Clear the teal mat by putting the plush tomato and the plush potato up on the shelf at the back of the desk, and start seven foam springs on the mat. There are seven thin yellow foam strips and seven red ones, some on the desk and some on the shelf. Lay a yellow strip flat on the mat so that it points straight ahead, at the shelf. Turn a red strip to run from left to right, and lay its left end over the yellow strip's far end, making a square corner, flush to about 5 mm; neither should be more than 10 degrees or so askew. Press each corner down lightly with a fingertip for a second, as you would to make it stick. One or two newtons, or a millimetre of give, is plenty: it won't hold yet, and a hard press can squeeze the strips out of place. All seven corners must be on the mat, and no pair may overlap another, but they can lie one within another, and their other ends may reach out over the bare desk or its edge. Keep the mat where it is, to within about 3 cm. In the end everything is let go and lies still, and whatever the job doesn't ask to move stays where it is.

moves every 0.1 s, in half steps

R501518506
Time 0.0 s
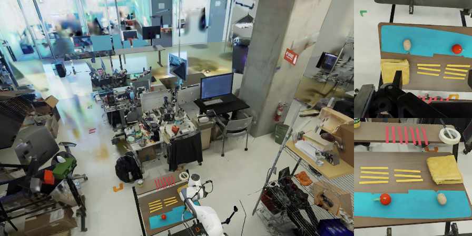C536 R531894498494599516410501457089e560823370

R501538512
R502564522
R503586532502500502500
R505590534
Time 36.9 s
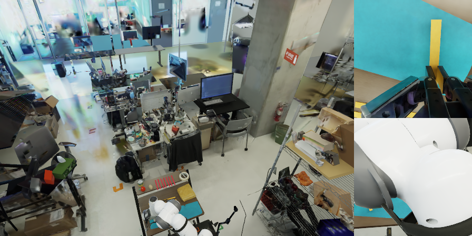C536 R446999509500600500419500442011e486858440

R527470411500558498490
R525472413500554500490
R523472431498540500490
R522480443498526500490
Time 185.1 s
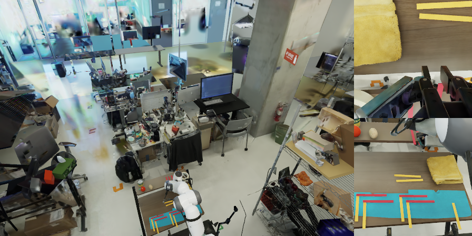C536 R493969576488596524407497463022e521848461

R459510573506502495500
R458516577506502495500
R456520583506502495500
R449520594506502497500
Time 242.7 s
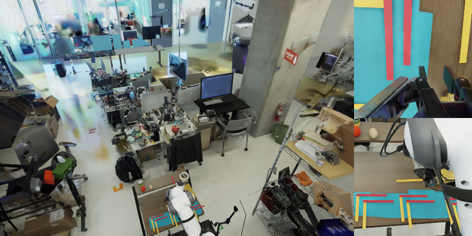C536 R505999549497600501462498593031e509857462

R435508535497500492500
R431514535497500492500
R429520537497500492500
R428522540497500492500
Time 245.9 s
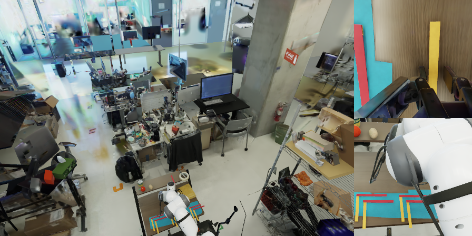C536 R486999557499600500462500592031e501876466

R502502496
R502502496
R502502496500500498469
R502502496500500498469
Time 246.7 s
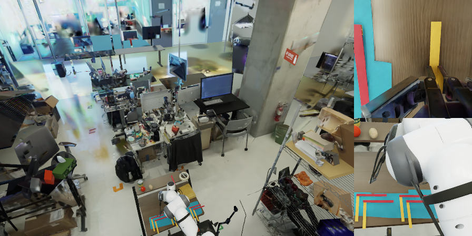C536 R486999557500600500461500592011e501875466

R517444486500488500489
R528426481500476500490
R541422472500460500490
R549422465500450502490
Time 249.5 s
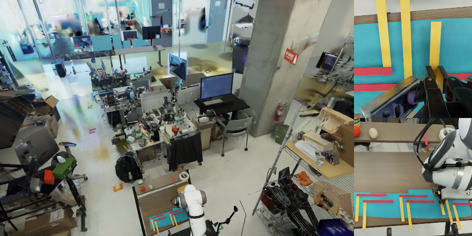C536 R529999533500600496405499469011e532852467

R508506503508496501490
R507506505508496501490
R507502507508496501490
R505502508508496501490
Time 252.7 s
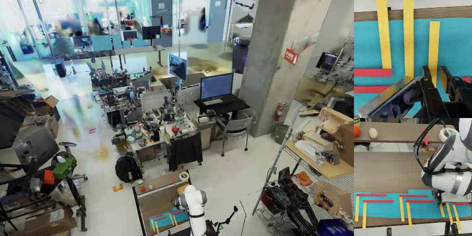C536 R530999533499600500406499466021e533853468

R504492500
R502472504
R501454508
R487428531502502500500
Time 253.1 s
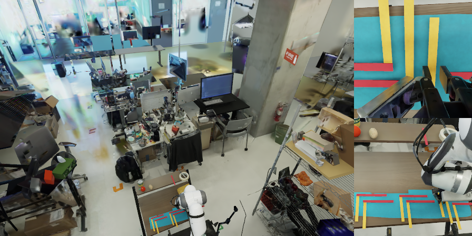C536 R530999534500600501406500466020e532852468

R473410551502502502500
R456404577506502503500
R446406598509504505500
R446424600508504503511
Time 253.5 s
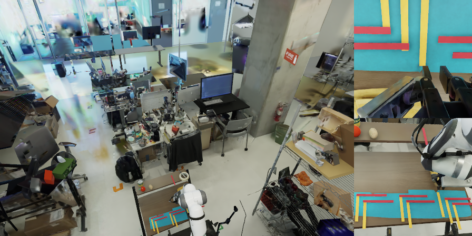C536 R523995545497600507406500465021e531846463

R453442593506506503511
R459456587506506501509
R474474565
R476476565502504500500
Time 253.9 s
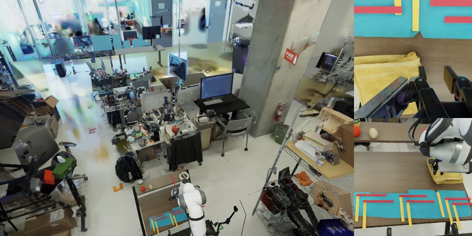C536 R516986556494599513406499465031e530845462

R473476571504504500500
R468472582504504500500
R475484569
R473486571504504500500
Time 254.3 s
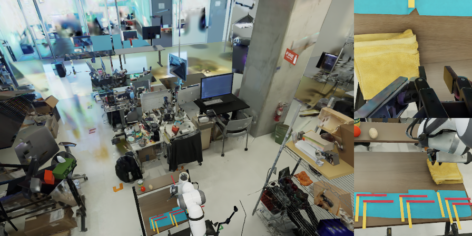C536 R510980565493598517406499465031e529846462

R472486577504504500500
R469482586506504499500
R475490573
R474492577504504500500
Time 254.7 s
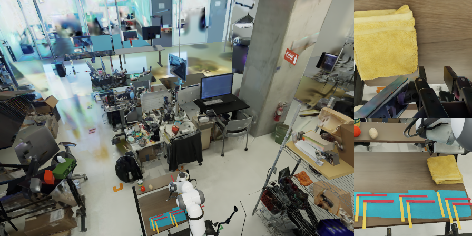C536 R506975573491597521406499465031e528848463

R472496581504504500500
R467494592506506499500
R474500577
R472506581504504500500
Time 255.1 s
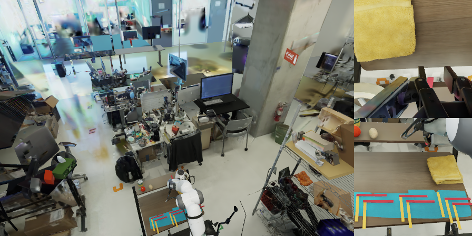C536 R501971582489596525406499465031e526852465

R471510587504504500500
R468510600506504499500
R474514583
R473524587504504498500
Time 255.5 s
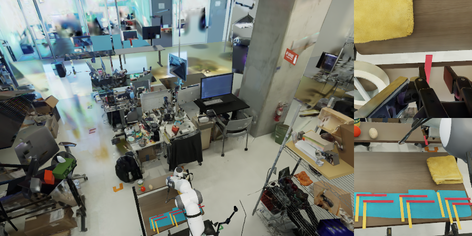C536 R496968593488595529406499465031e525858469

R471532587504504498500
R471536589504504498500
R480536576
R488546564
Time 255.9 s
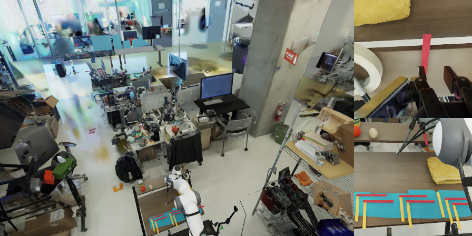C536 R490970603487594532406498465031e523869474

R495552551
R500554544500504496500
R506548536500504496500
R509544527500504496500
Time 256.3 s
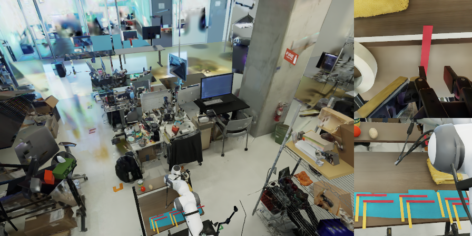C536 R488974607486594533406499465031e522877476

R512540519498506496500
R514536515498506496500
R515534511498506496500
R515532509498504496500
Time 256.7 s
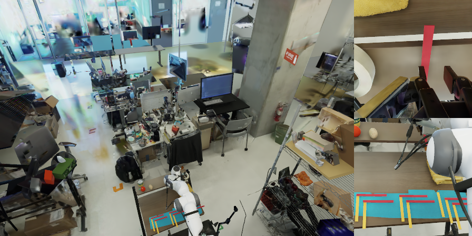C536 R488977608486593533406498465031e522880477

R517530508498504496500
R517530510498504496500
R515528511498504496500
R515528509498504496500
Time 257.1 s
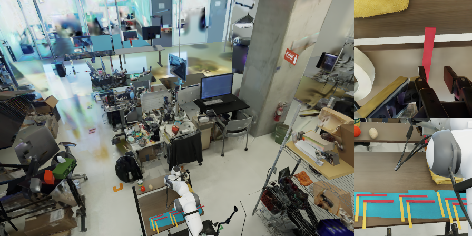C536 R488978608486594533406499465031e522881477

R515528509498504496500
R515528509498504496500
R515528509498504496500
R515526509498504496500
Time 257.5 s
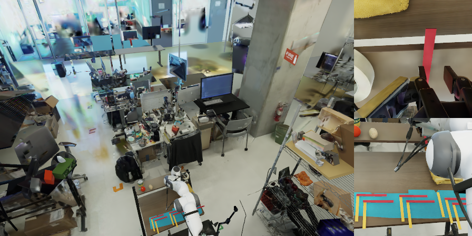C536 R488979608486594533406499465031e522882477

R515524509498504496500
R515524509498504496500
R515522507498504496500
R515518507498504496500
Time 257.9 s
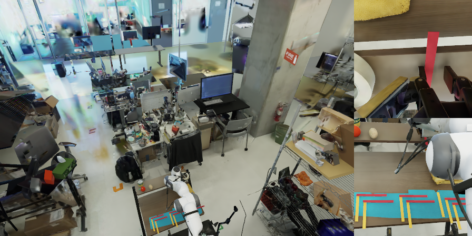C536 R489981608487594532406499466031e522884478

R511510507
R505504506
R502504502
R502504500
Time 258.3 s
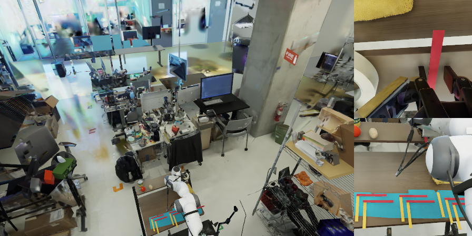C536 R490981609488594532406499467031e523886478

R502504498
R502504498
R502504496500500500468
R502504496500500500468
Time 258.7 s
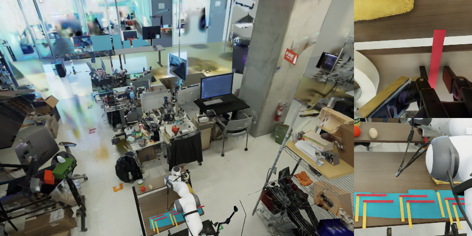C536 R490981610489594532406500467023e523886478

R500504496500500500471
R499504494500500500481
R501484492500500500489
R505464487500500500489
R519450466500506500489
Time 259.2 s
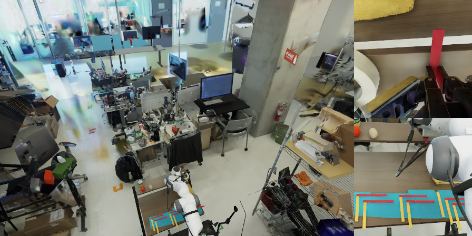C536 R490981610489594532405500467011e523885478

R535436446500512500490
R534436444500512500490
R541440427500524500490
R544448415500538500490
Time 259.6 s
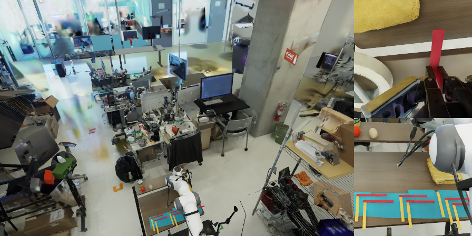C536 R496977605492594532403500475011e522875475

R549458405500548500490
R550464398500554502490
R552468396502556504490
R554470396502558504490
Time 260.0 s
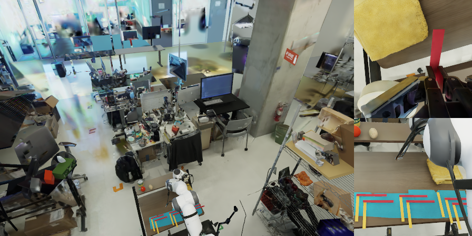C536 R503976595503594533400503501011e518864470

R554476398503558506490
R552480400503558506490
R551488404505558508490
R551494408505558508490
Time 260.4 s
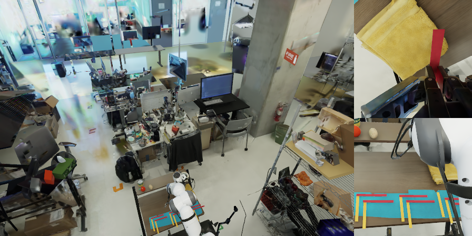C536 R512977583513594530405504530011e512858464

R549502413505558508490
R548508417505556506490
R545514425507556505490
R543520431507556507490
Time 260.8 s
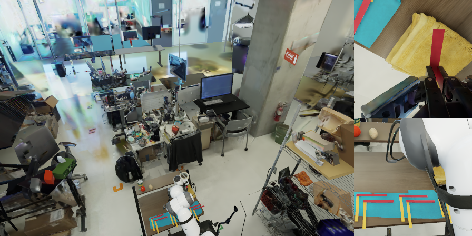C536 R521981572522594526417504556011e507856460

R542532441507556507490
R543540449507556505490
R544550455506558503490
R540554460506558503490
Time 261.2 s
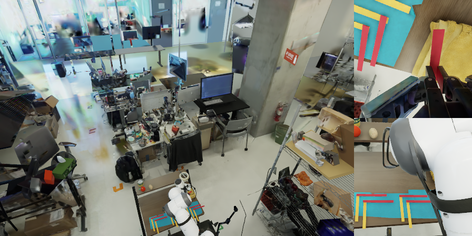C536 R529989565528594520436502577011e503859459

R536560462504558502490
R533560465502556502490
R518540478502540502490
R509536489502528504490
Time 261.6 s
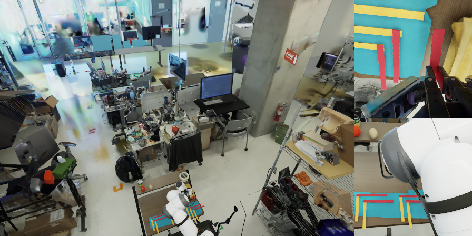C536 R535998559533593513457502590011e499865460

R504532496502520504490
R502532496503516506490
R500530496503514506490
R498524500503510506490
